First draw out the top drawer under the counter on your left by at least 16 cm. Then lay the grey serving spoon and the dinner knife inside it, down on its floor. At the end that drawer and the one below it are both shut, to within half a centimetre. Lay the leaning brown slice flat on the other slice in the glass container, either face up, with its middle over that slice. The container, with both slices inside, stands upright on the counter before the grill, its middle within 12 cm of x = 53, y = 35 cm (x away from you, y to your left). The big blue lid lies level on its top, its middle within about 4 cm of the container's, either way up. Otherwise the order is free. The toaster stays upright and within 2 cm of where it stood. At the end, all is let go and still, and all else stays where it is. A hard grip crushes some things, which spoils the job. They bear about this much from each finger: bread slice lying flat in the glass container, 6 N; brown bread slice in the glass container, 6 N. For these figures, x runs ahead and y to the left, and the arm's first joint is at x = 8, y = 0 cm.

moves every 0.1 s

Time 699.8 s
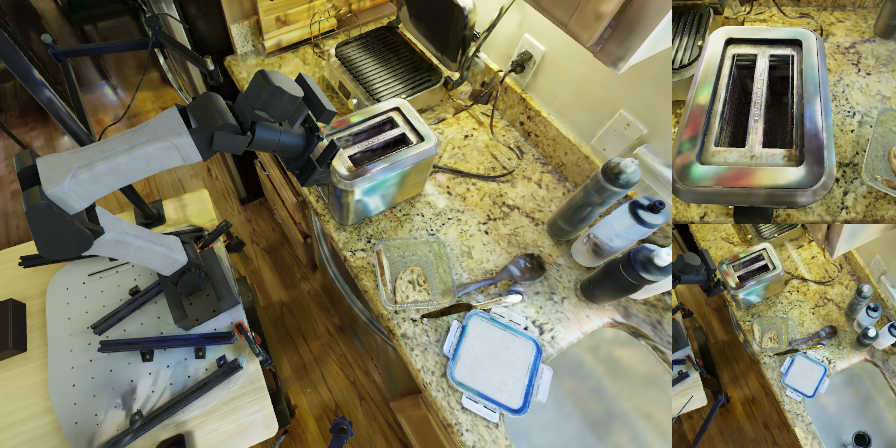C562 R493650359567565536548499412074

R488509504497496499500
R475518509494492498500
R454536516488486495494
R441553519482481494494
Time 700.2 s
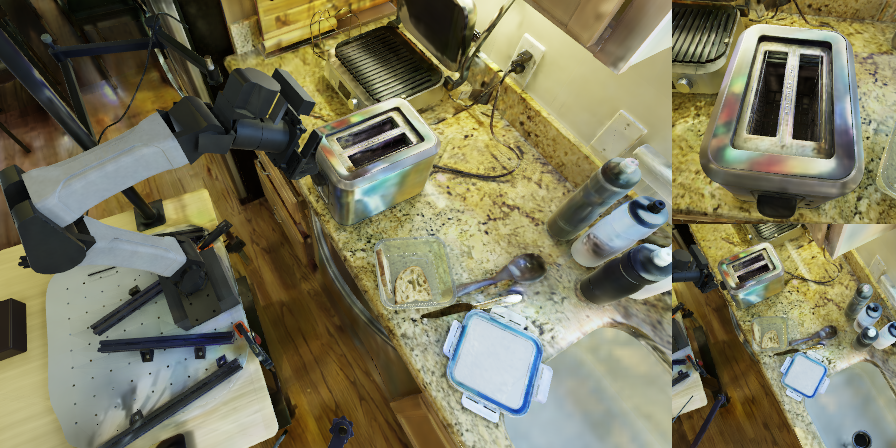C562 R484652365566562542558493419067

R439559520479479491495
R444557518479480487500
R447554516479480484493
R448554514478481483500
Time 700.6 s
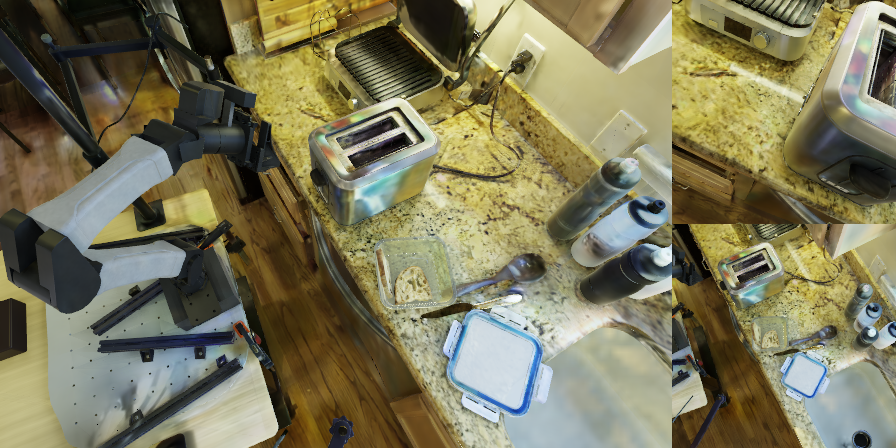C562 R461668376560560553577473442060

R451555514477482482494
R454556514476482481500
R462562516474482481493
R468564517474482480500
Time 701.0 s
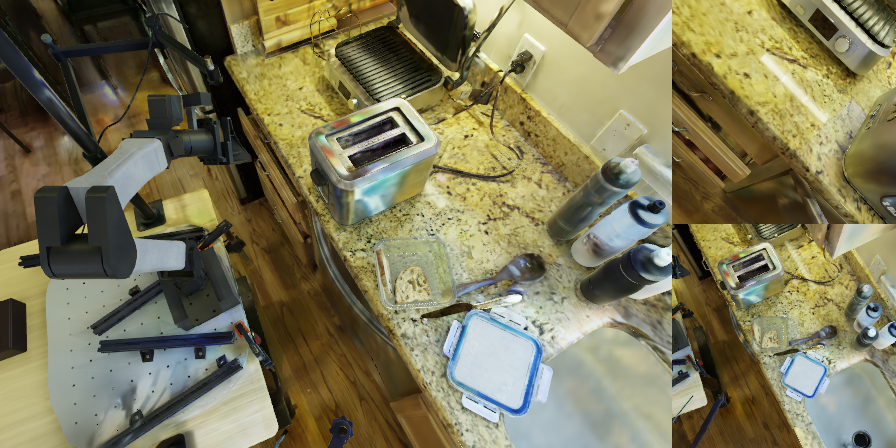C562 R443683388556559558582452469051

R477565523475481480494
R482566527476480480500
R490565534478479481494
R493562542480478483500
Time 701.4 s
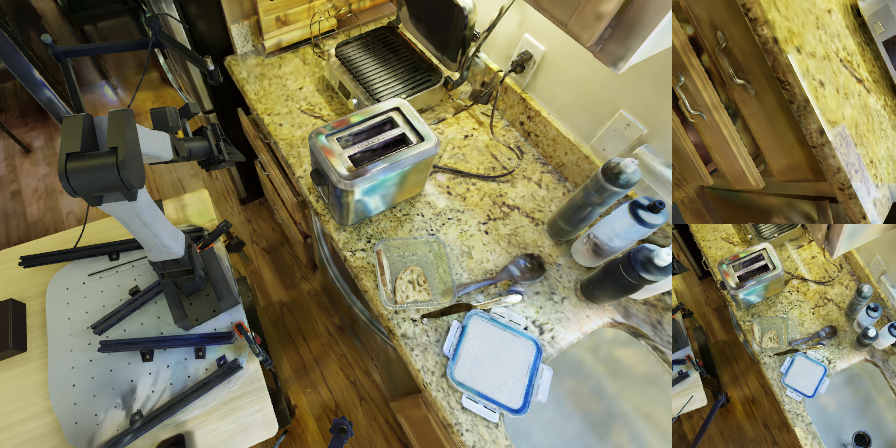C562 R436704402554559559576436495044

R495554554485477484495
R493551561487475485500
R492552561487475485495
R492555560486474485500
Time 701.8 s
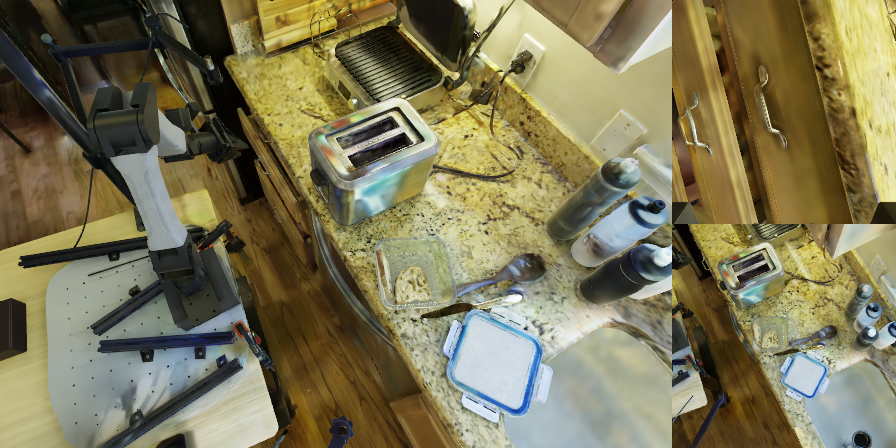C562 R433719425548555568566426513036

R493547550488478487500
R495538540491481489500
R499524521493487493500
R501517506493492495500
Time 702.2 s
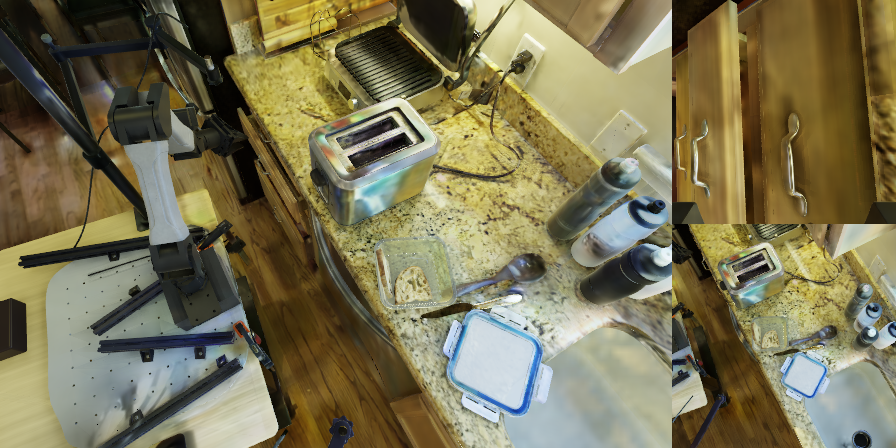C562 R431727439541554573556421526035

R503514496493496497500
R503514494494497498500
R503516493494498498500
R504516492494498498500
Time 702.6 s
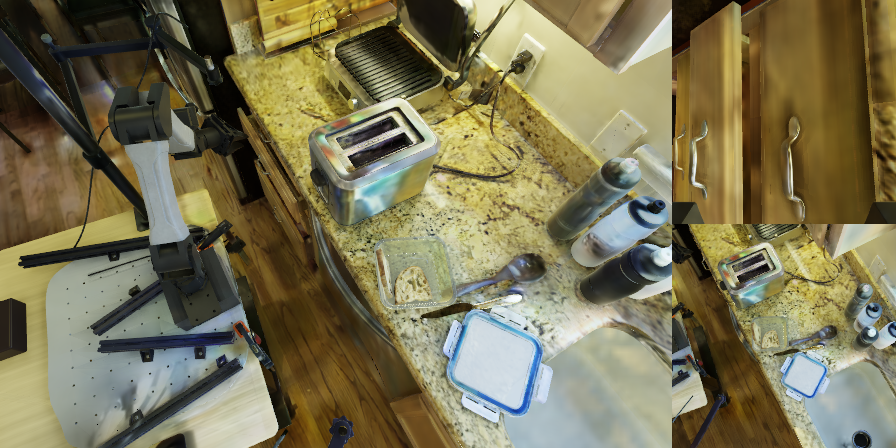C562 R431727440541554573554421528035

R503514493495499499500
R503509495497499499500
R501504497
R500503497
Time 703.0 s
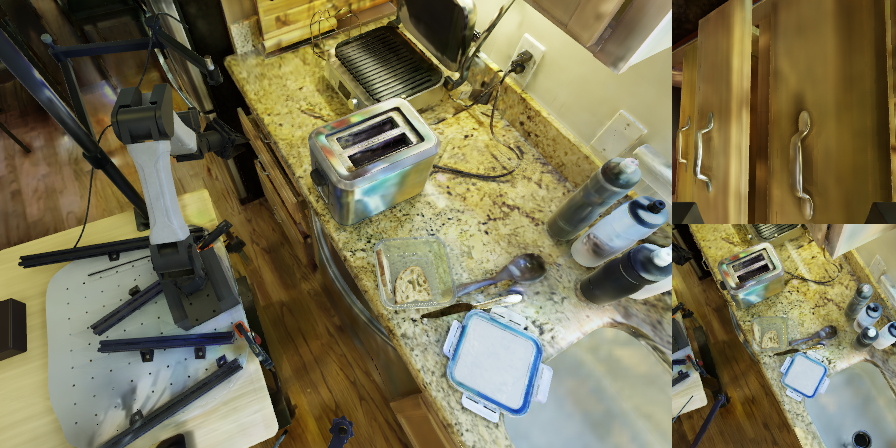C562 R432730439540556572553421531035

R500502497
R500502498
R500502498
R500502498
R500501498
hold
R500501498
R500501498
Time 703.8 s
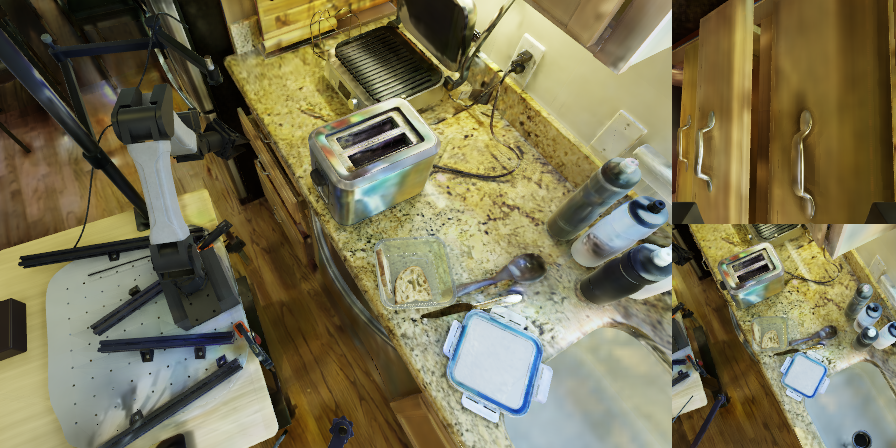C562 R432730438540556572553421532035

hold
hold
hold
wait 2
R507501513
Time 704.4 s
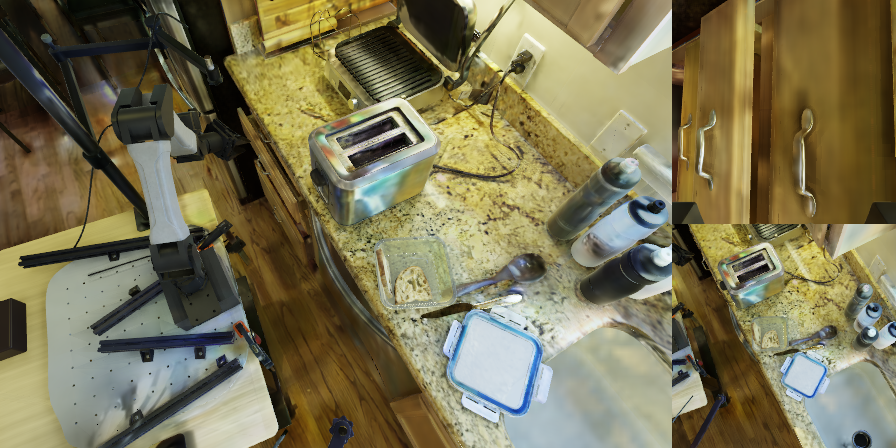C562 R432731438540557572553422532035

R514502527502500501500
R516502533
R516501535503500500507
R512502532502499500507
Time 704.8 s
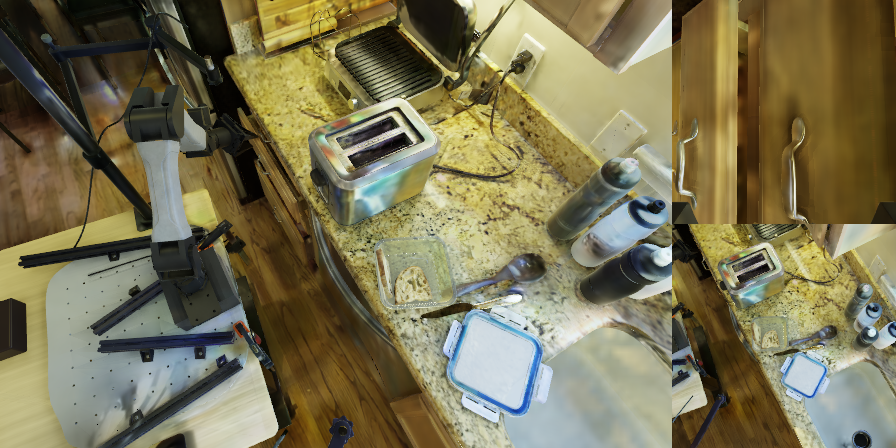C562 R437733446541556572554421530041

R509504529
R508503522
R507503519500499500500
R505503517
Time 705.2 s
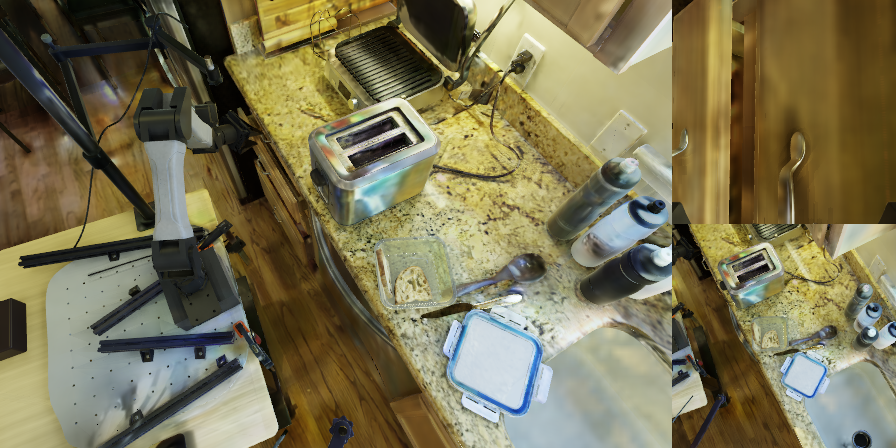C562 R439736451541556572554422530043

R504503515
R504503514500499500500
R504502513
R505501514
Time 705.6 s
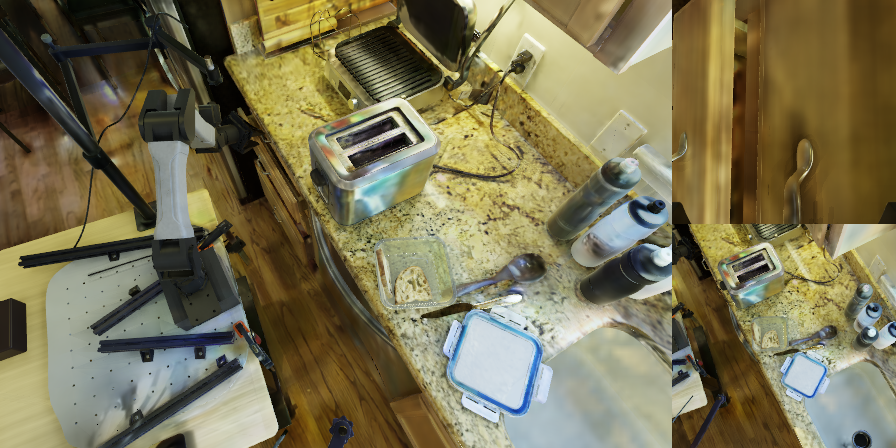C562 R440739452540557572554422531043

R505501513500500500500
R504499512
R502497510
R502496509
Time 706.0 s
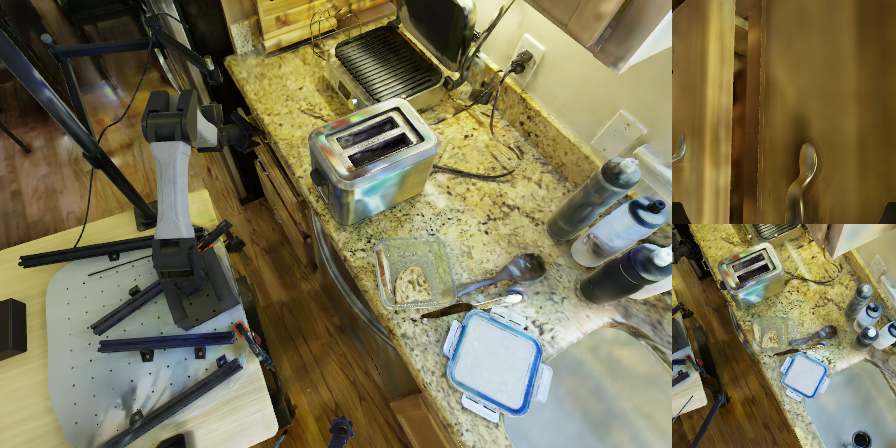C562 R441740453541558571554422532043

R501495509
R501495509
R501495509
R501496507
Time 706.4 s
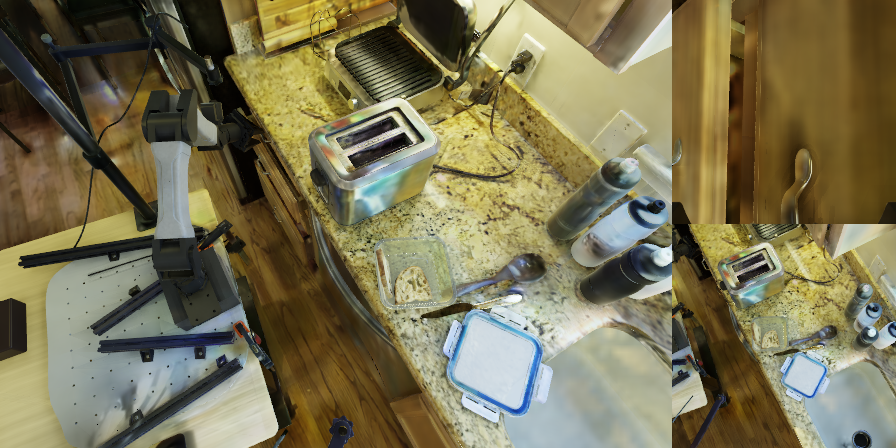C562 R441739455540557571554422532043

R501498504
R501499502
R501499502
R501499502
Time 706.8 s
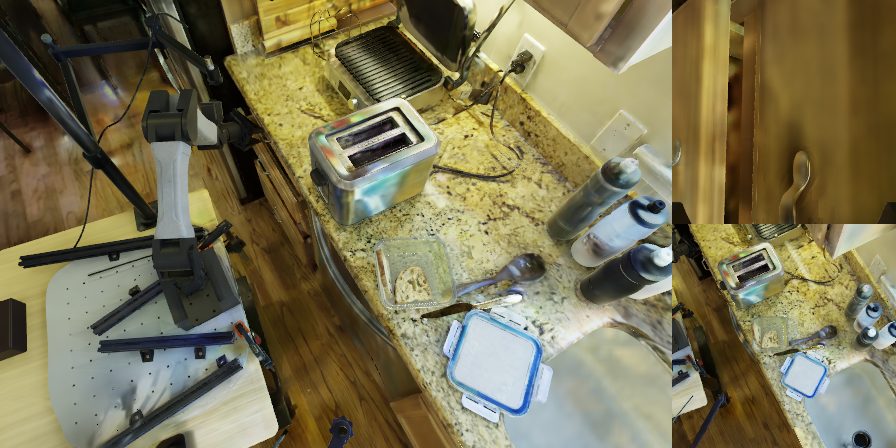C562 R441739455540557571554422532043

R501499501
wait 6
R501500501500500500460
R501499501500500500460
R500500499500500500474
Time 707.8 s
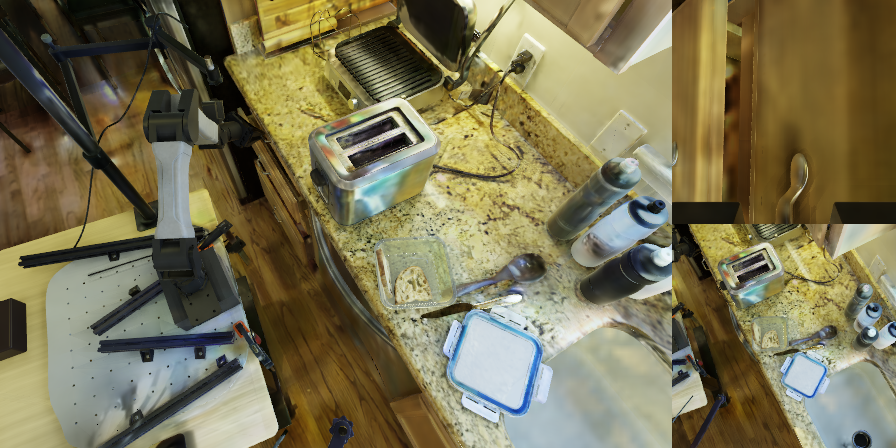C562 R441739456540557572555422532013

R499500498500500499488
R499500498500500499488
R499500498500500499488
R490500494500500500490
R481499489499500501490
R469499483499500503490
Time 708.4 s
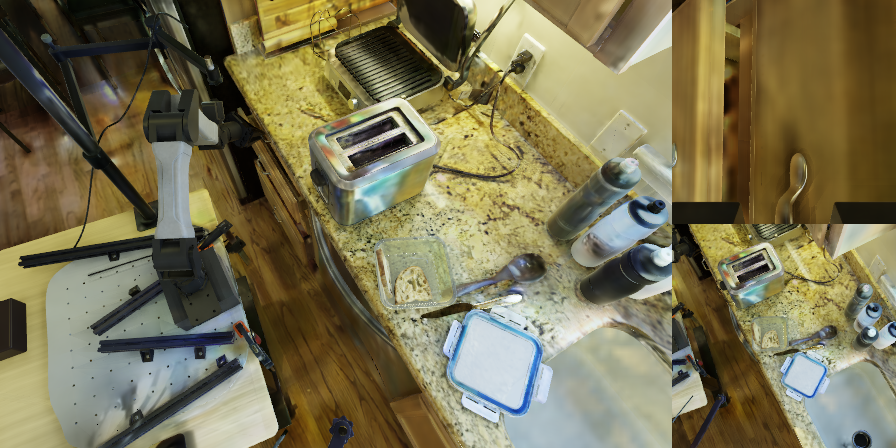C562 R441739456540556572555422530013

R457498477498500504490
R451498474497500505490
R446498472496500506490
R445498472496499507490
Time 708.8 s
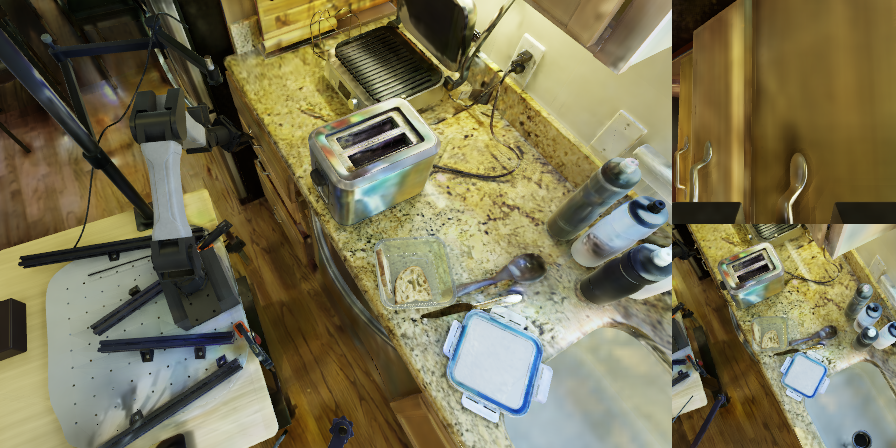C562 R432739451540558571556423531013

R449497474497499508490
R448497474497499508490
R446497474497499509490
R448497475498499509490
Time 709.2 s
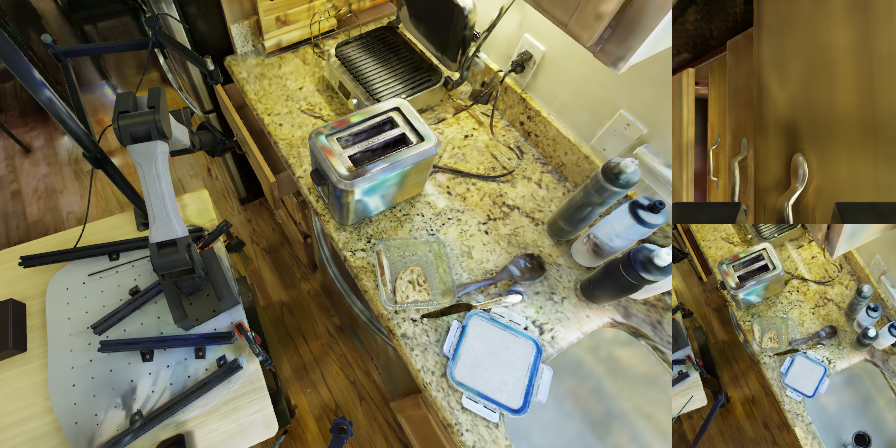C562 R420739444538561569560427532012

R447497476498498509490
R450497477498498509490
R453497480498497509490
R457497482498497509490
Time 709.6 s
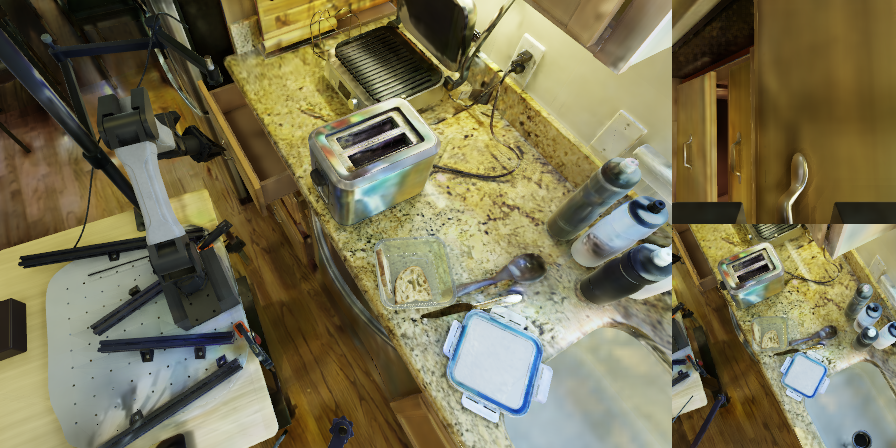C562 R411739439538563568562428532012

R463497485498497509490
R467497486498497509490
R469498486497497508490
R471498486497496508490
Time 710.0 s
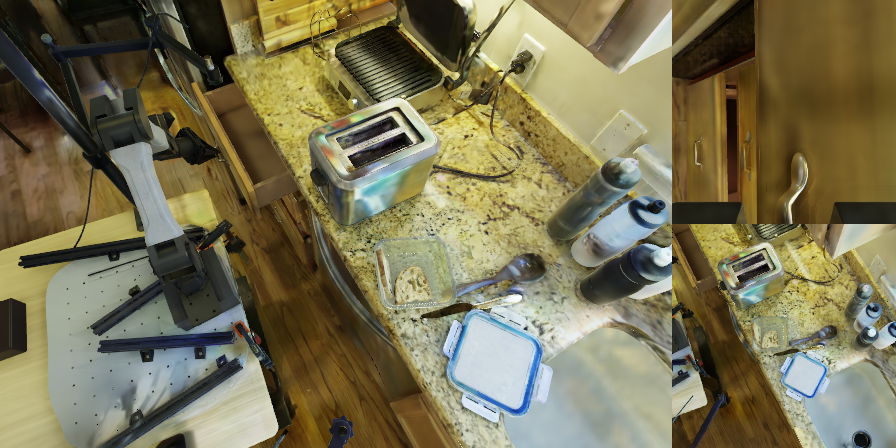C562 R406739436537564567563430533012

R471499485497496507490
R473499485496496507490
R473499484496497507490
R474500484495497507490
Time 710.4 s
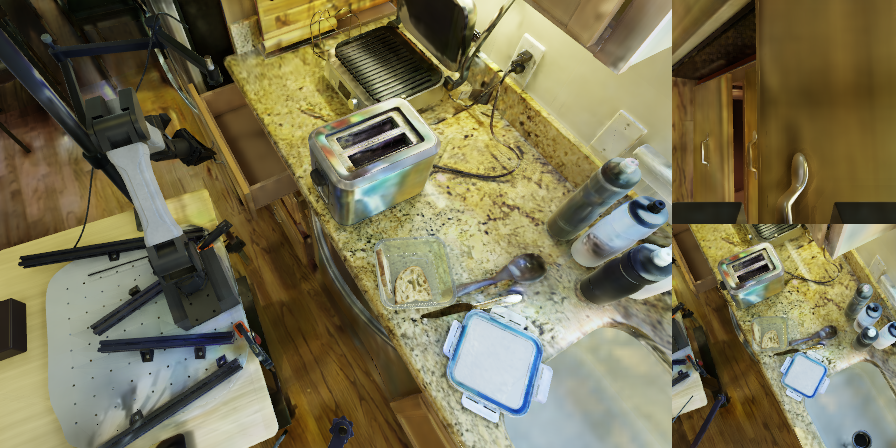C562 R403739435536565567564431533012

R476500485496497506490
R479499488497497506490
R482500489496497505490
R484500489496496505490
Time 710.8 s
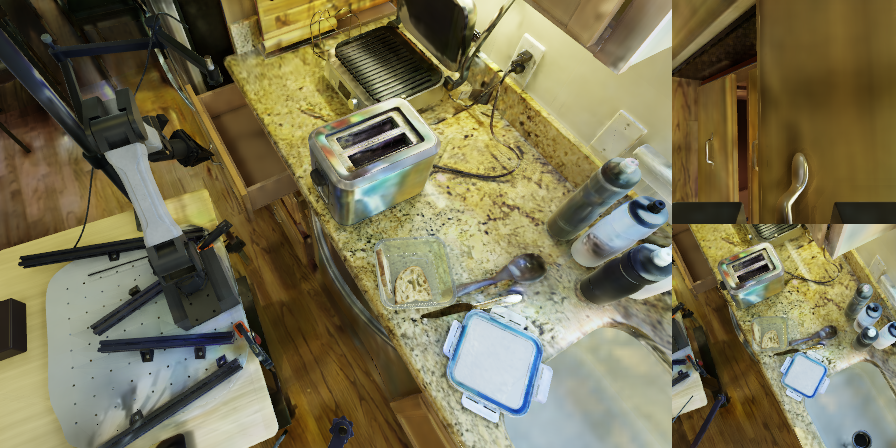C562 R402739434535566566565431534012

R483500490497496505490
R484500489496497505490
R485500490497497504490
R487499493498497503490
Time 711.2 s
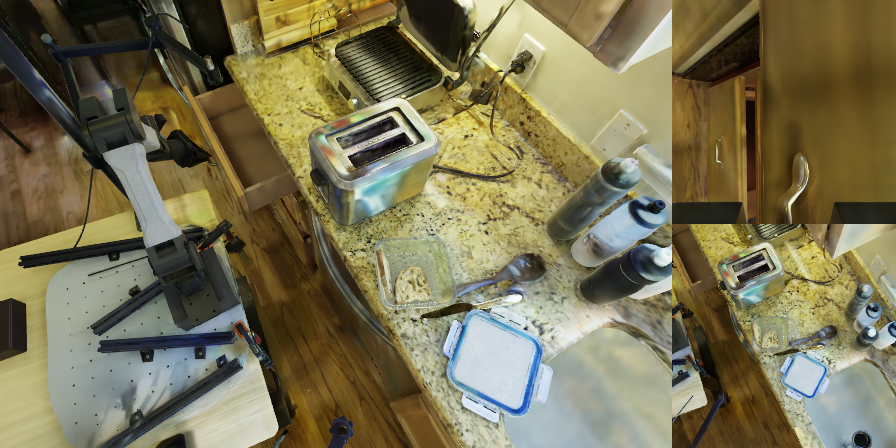C562 R399739432532568566567435536012

R492499495
R498500498
R504500500
R506500502
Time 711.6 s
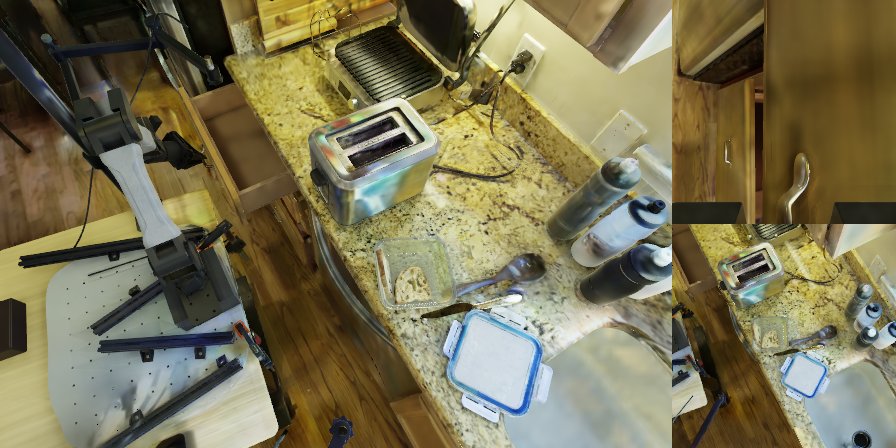C562 R396739431530570565567436537012

R506500502
R506500501
R506500501
R505500501
R503500501
R503500501
R503500501
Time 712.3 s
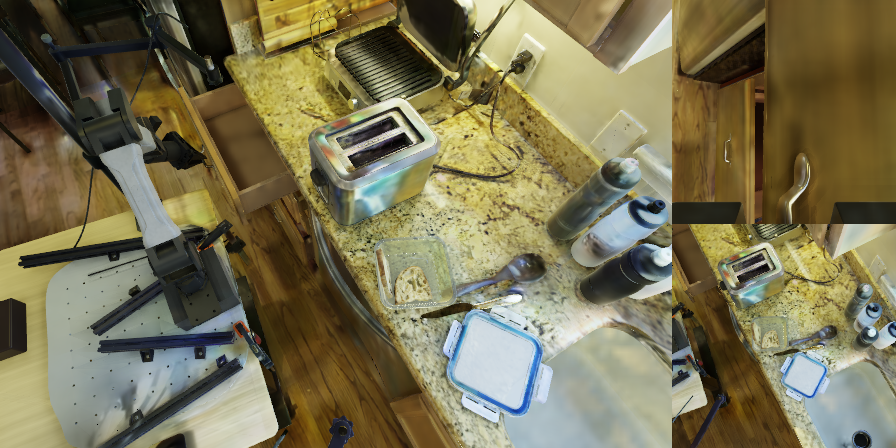C562 R396739431529570565567436538013

R503500501500500499521
R503500501500500499520
R503500501500501500519
R503499502502504501500
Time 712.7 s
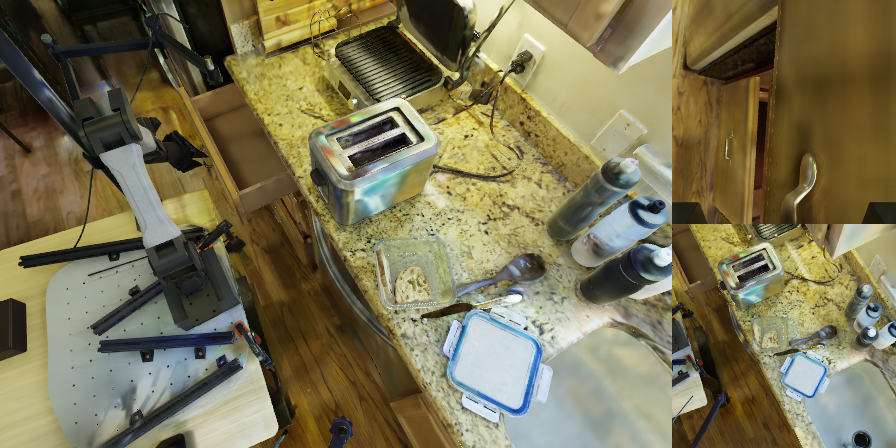C562 R396740431528571564564436543033

R503498502503505501500
R502498502503504501500
R499484494504507508500
R495469485504510515500
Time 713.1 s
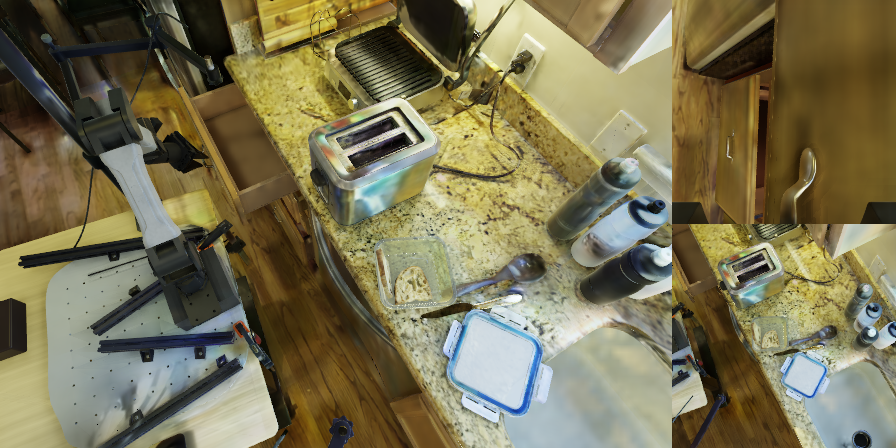C562 R397740430528572564566437542033

R501453471505519522500
R503442467508527528500
R512444462509533530500
R518452457509537530500
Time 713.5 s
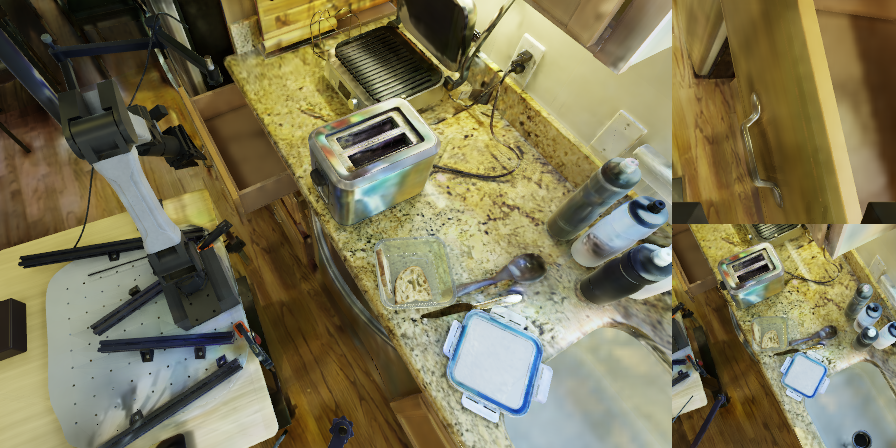C562 R402723417528576558584451523033

R526463454508539527500
R531469454507540525500
R536472457508541522500
R538473460508541521500
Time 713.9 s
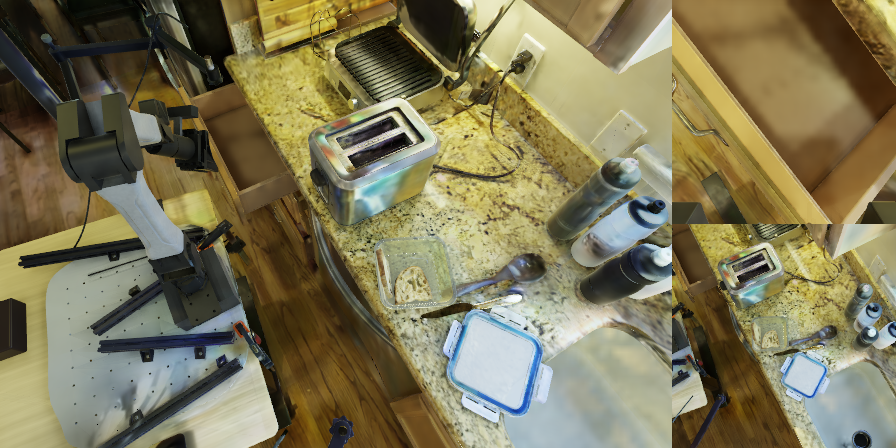C562 R415711400535581548594470483033

R540474461509541519500
R541475461510540519500
R542476460510540517500
R542477460510539517500
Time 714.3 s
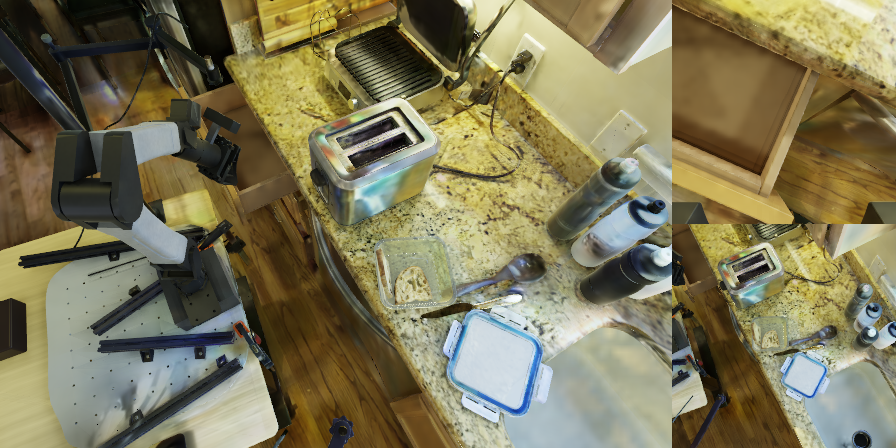C562 R435700383542584534575489435033

R542478462511538516500
R542479462511537515500
R540480463511536514500
R538482464511535514500
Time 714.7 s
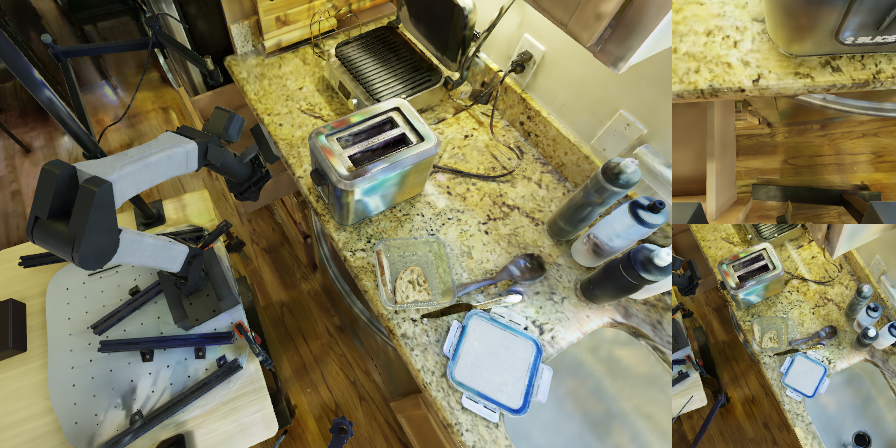C562 R452693368543588521538503408033

R538480469512535513500
R540476474514534512500
R545470480516534509500
R547469481516534508500
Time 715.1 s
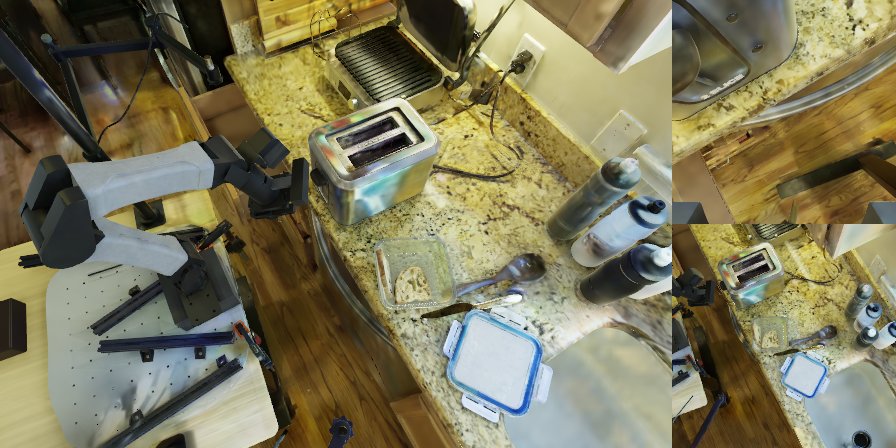C562 R465689355539591510499512401033

R548472479515535508500
R549474477515535509500
R551474476515536508500
R554473475515536507500
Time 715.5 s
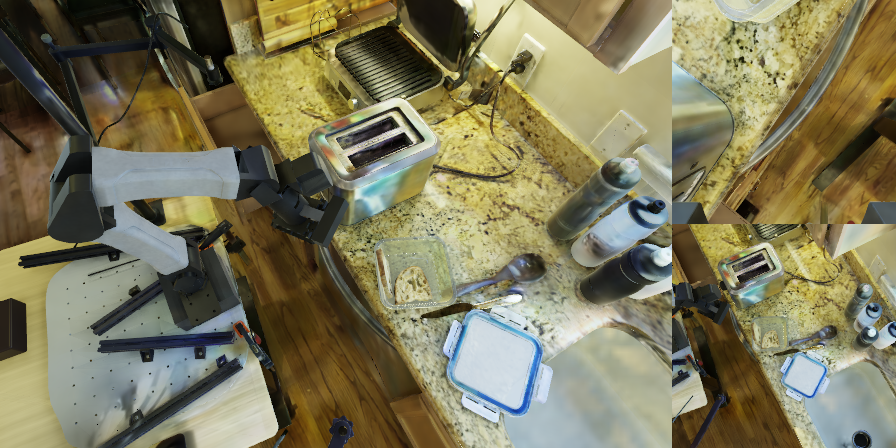C562 R483680342532595504452520415033

R556473472516536506500
R558474470518536506500
R559476469519536505500
R559478469520536505500
